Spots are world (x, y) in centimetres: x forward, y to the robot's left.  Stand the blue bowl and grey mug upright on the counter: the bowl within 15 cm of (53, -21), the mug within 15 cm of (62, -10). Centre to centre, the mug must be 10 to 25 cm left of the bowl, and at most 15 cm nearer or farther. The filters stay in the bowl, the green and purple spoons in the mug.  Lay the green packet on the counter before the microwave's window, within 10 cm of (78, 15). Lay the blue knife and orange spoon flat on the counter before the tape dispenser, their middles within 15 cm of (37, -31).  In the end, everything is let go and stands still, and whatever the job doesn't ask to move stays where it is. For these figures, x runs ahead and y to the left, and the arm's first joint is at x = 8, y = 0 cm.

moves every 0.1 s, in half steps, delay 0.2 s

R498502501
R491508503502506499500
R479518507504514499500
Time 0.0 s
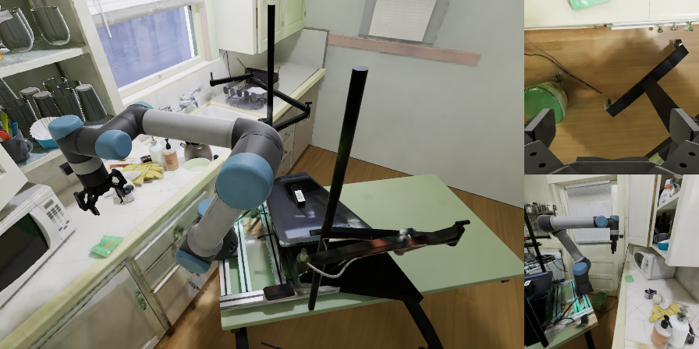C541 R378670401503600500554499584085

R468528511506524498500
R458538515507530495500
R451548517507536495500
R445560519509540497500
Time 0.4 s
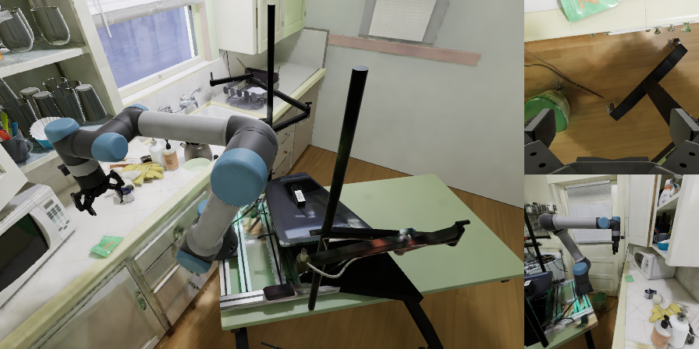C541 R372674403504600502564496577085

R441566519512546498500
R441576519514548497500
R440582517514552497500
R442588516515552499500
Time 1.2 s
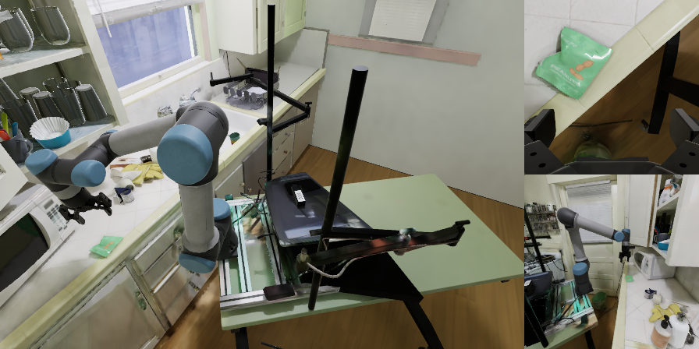C541 R352698409509599513595488529085

R465592504516546503500
R472586504515542505500
R479578501512538504500
R485568501512534504500
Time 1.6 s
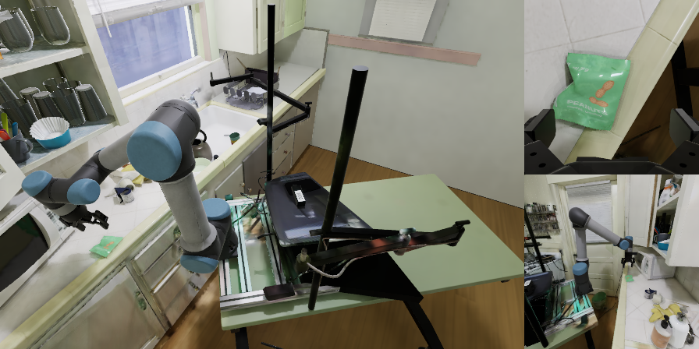C541 R344713410511597520599489498085

R491558499510526503500
R494544500508520504500
R499530498504512501500
R502514499
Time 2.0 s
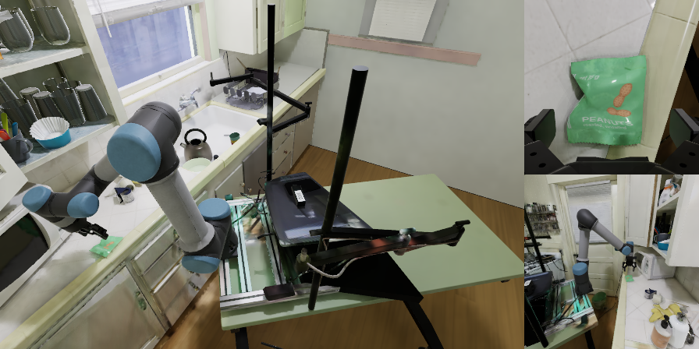C541 R340725411512596524597494478085

R506506498
R504504499
R504504499
R504504499
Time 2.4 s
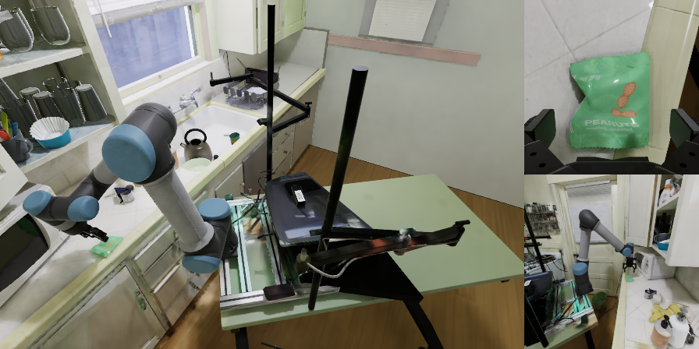C541 R340727410512596525596494474085

hold
hold
R506512504
R507522508
R509530514500502500500
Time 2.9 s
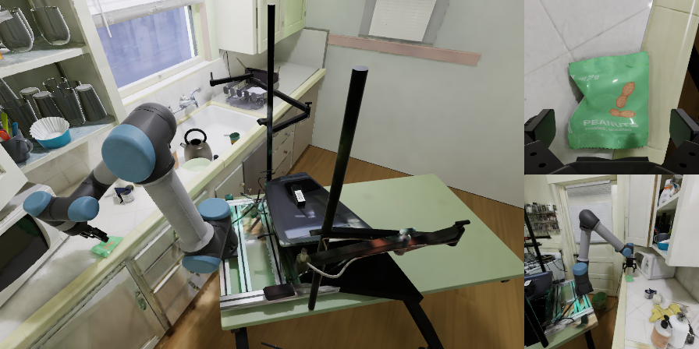C541 R340728410513596525596494474085

R507530514
R508532516500504500500
R507532514
R507522513
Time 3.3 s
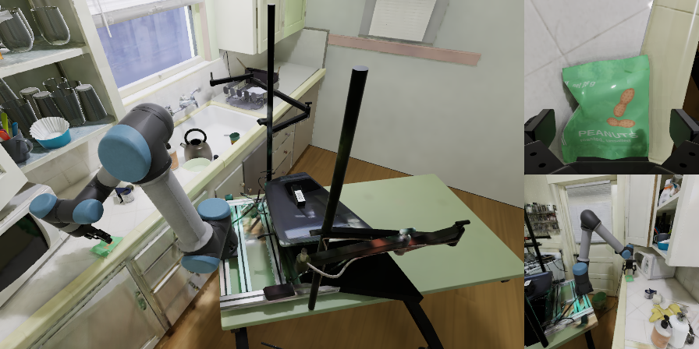C541 R341733412513596525596494473085

R503524509
R502526506500502500500
R500534506
R502530506
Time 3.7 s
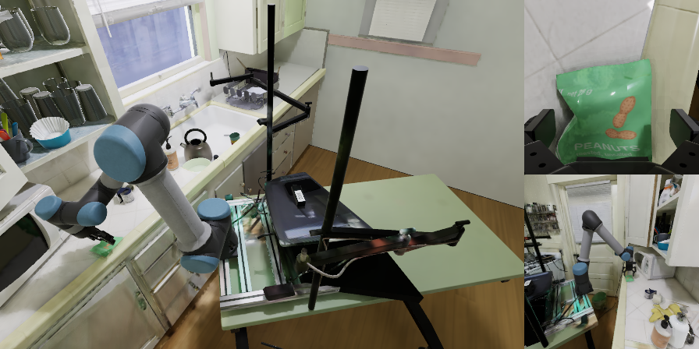C541 R342736414513596525596494472085

R502526506
R502522506
R500516506
R500512506
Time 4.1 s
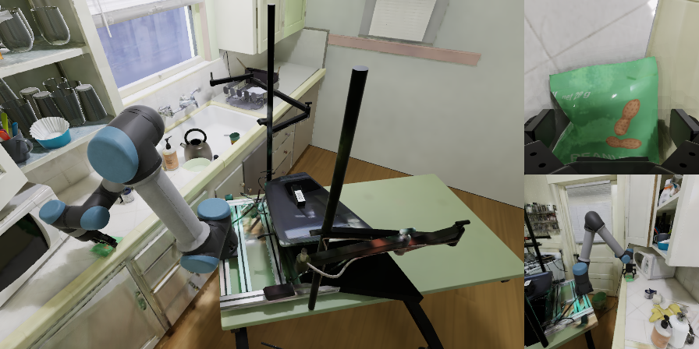C541 R342742414513596525596494472085

R501504504500500500460
R501502504500500500460
R501502502500500500460
R501502502500502500460
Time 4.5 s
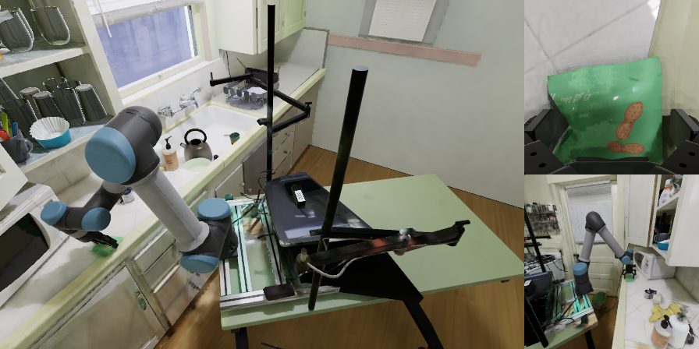C541 R342743414513596525596494472078

R504498499500502500460
R501500502500500500460
R500500500500500500460
R500500500500500500460
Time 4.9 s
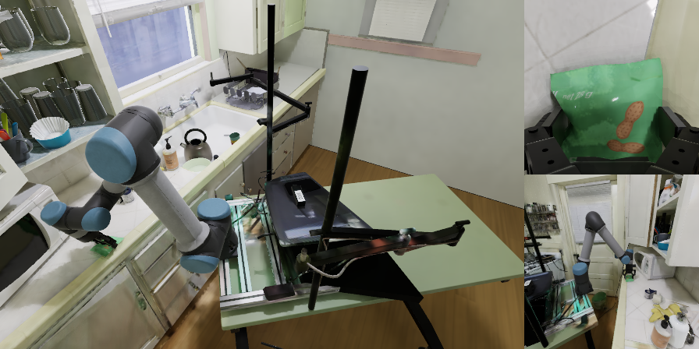C541 R343742414513596525596494472066

R500500500500500500460
R500498500500500500460
hold
R500464500
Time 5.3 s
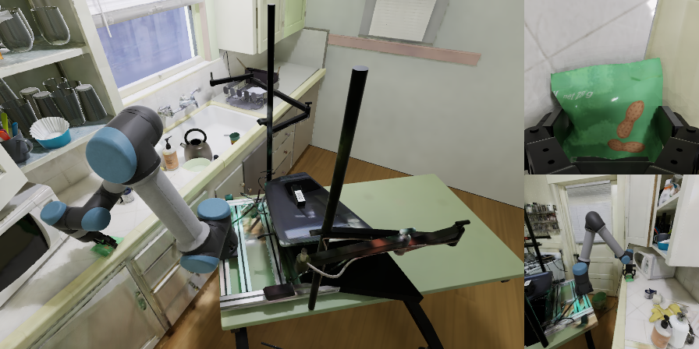C541 R343742414514596525596494472066

R500432500
R498438501
R497472499
R497496499
R497496499
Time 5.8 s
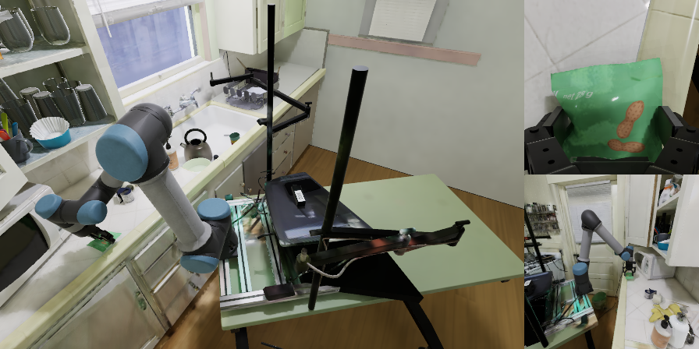C541 R343734414514596525596494472066

R498496501
R498496501
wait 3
R492500494500496500490
R471500483501482502490
R444500460501462502490
R416502436501442502490
R399504410501428502490
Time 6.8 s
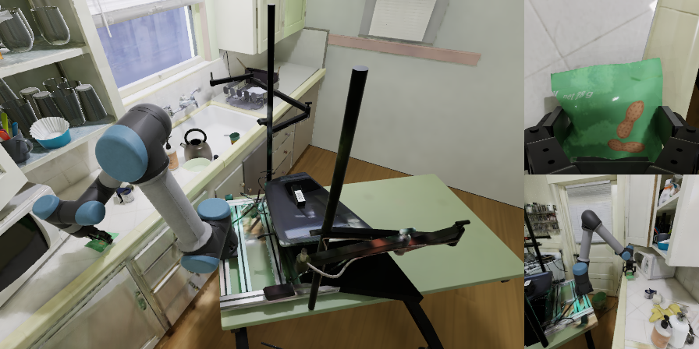C541 R339734411510596527598495481066

R387506389503416503490
R387506370506410504490
R393508357508410504490
R405510351510414503490
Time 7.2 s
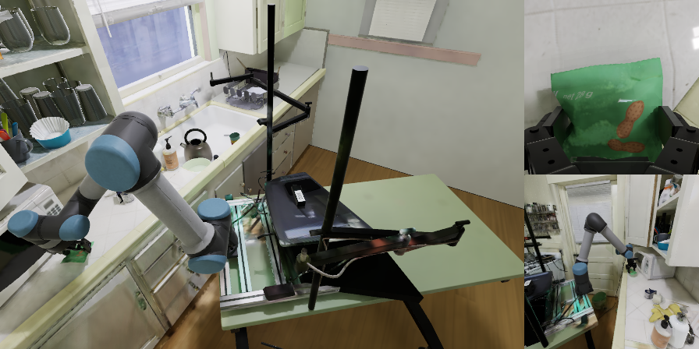C541 R319734393494595529596497529066

R420512356510420503490
R437512369510430503490
R457510396509446501490
R476508430507466502490
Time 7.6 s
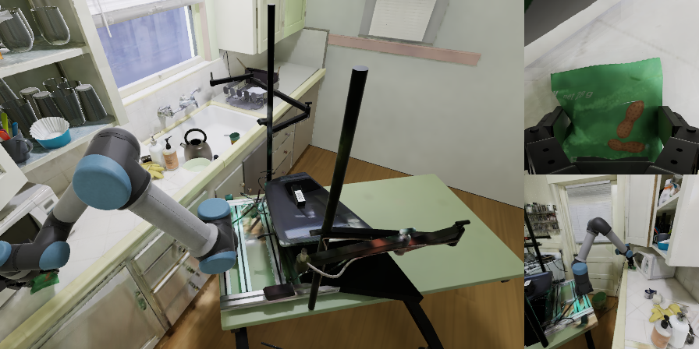C541 R304735368477594527569496572066

R491506469503486501490
R499506490
R499506498
R500504500
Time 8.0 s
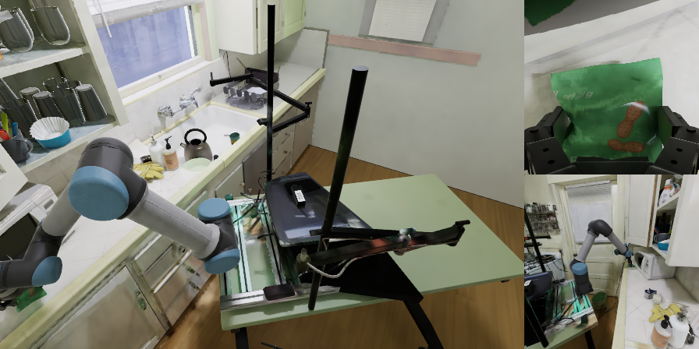C541 R301735359473593526558495581066

R500504500
R502504499
R502504499
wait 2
R500512500
R500520500
R502524499
R502522499
R502516499
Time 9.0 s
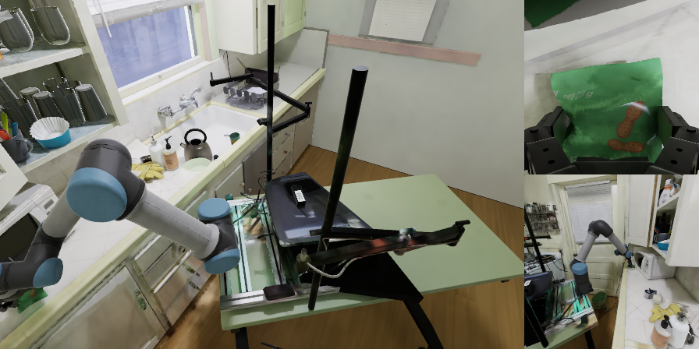C541 R300738359473593526558495581066

R502512499
R502506499500500500519
R503504501500500500519
R502502499500500500519
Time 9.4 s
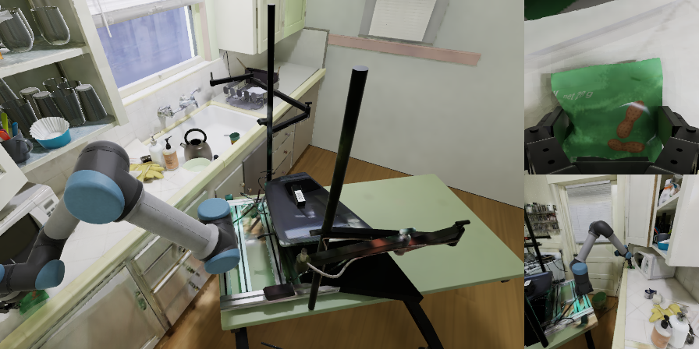C541 R301740359473593526558495581066

R502502499502500499515
hold
hold
hold
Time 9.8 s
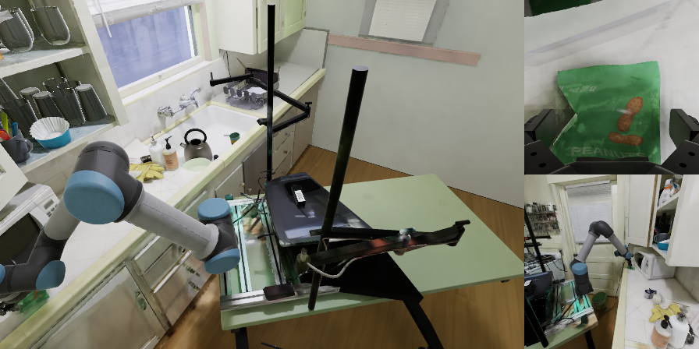C541 R301740359473593526558494581085

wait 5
R511466494
R519432487
R546406509504486499500
R564408539509470497500
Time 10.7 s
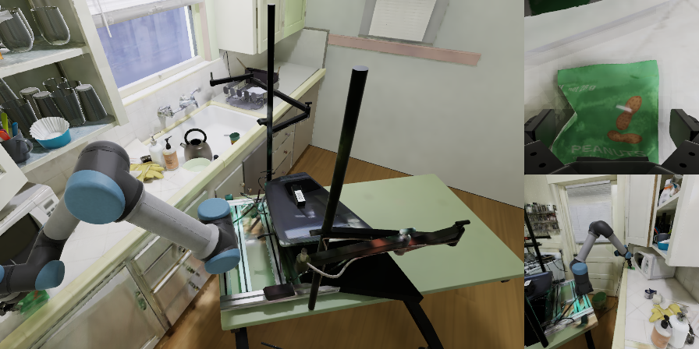C541 R302736358473592527558494581085

R576408565513460495495
R573410568515460495495
R569410571515460495492
R570412573515460495500
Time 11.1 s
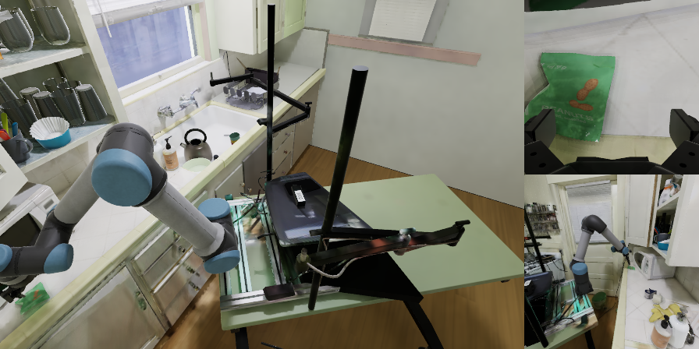C541 R314720366470592527540487590080

R566410579513460495494
R566414579513462495500
R563414582513460495495
R563416582515460495500
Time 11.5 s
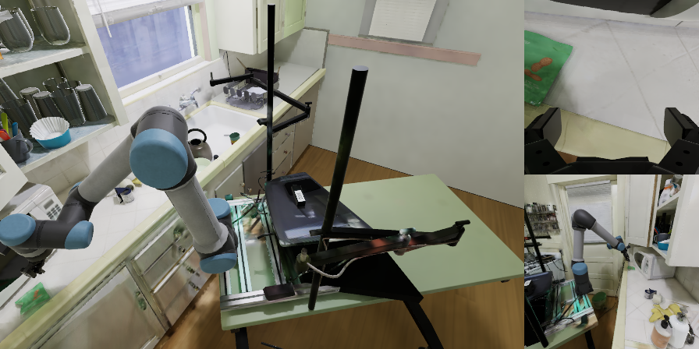C541 R325706377467590527519478596075

R558414588515460495495
R556414588515462495500
R550416593513462495494
R546418594513460495500
